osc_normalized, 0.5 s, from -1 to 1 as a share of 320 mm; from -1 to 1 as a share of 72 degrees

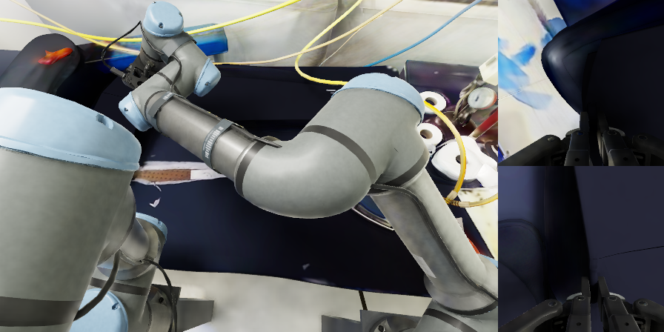R 596 404 139, 9 50 -86, 15 85 51, 9. L 156 631 144, 0 0 -100, 87 -50 0, 9. Camera 72 1 758, 44 10 -89, 11 -99 -6

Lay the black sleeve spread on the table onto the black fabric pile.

[0.044, 0.115, -0.119, 0.014, 0.002, 0.057, 1.00, -0.011, 0.018, -0.122, 0.001, 0.000, 0.057, 0.99]
